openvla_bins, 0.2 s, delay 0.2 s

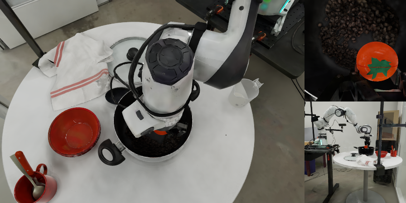R 23 92 586, -1 45 89, 97 24 -11, 54. Camera 663, 0 -46 -89

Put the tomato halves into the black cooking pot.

125 131 134 128 128 128 39
